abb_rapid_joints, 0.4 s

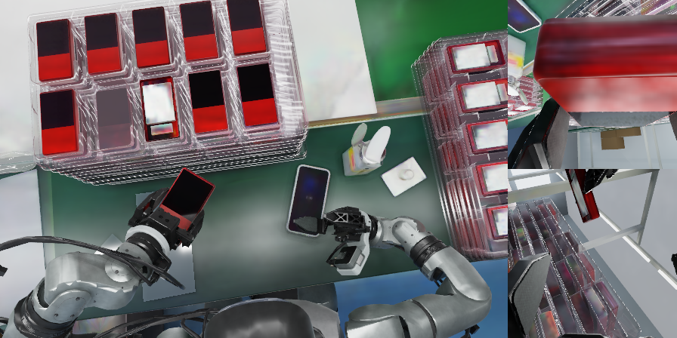R joints -13 -66 40 -3 -60 -47 -72, 178 -102 192, 23 86 46, 2 -48 88, 81. L joints -108 91 -52 -24 20 -78 -49, 233 109 267, 54 -37 -76, 62 78 6, 59. Camera 168 6 864, 17 -3 -99, -15 -99 0
T_ROB_R: MoveAbsJ [-13.5,-66.3,40.4,-2.8,-60.4,-47.1,-71.9], vmax, fine, tool0;
T_ROB_R: g_MoveTo 80.6;
T_ROB_L: MoveAbsJ [-108.4,91.2,-52.3,-23.6,20.1,-78.1,-49.3], vmax, fine, tool0;
T_ROB_L: g_MoveTo 58.9;

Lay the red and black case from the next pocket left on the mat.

T_ROB_R: g_MoveTo 81.8;
T_ROB_L: MoveAbsJ [-83.3,75.2,-49.9,-23.8,42.7,-71.4,-33.3], vmax, fine, tool0;
T_ROB_L: g_MoveTo 18.4;
